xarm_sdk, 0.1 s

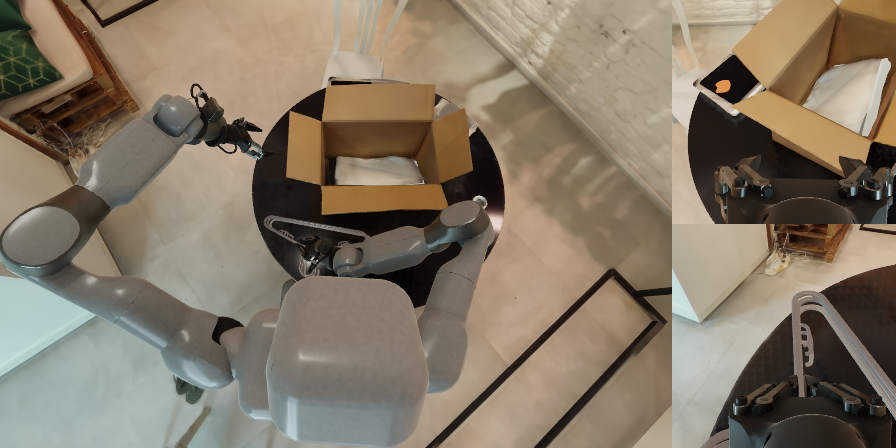R 348 143 72, 33 64 -69, 89 -45 1, 9. L 570 209 403, 34 -52 -79, -83 -56 1, 89. Camera 63 -25 1251, 30 2 -95, 5 -100 0
right.set_servo_cartesian([347.9, 142.6, 71.9, 179.2, -46.3, 63.7])
right.set_gripper_position(85)
left.set_servo_cartesian([569.8, 208.9, 402.6, 179.5, -38.2, -55.7])
left.set_gripper_position(846)

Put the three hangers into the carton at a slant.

right.set_servo_cartesian([347.9, 144.7, 75.8, 179.2, -46.9, 63.8])
right.set_gripper_position(0)
left.set_servo_cartesian([569.7, 208.8, 402.6, 179.6, -38.2, -55.7])
left.set_gripper_position(849)
